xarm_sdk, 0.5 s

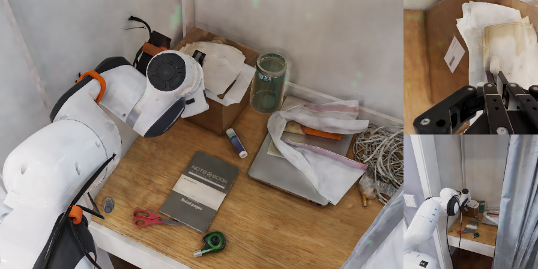R 850 343 205, 57 36 -74, 76 13 64, 9. Camera 295 -210 1023, 43 41 -80, 69 -73 0
arm.set_servo_cartesian([849.9, 343.3, 204.8, 139.1, -11.7, 109.5])
arm.set_gripper_position(87)

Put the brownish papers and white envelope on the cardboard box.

arm.set_servo_cartesian([855.5, 345.3, 198.5, 139.3, -11.5, 108.4])
arm.set_gripper_position(0)
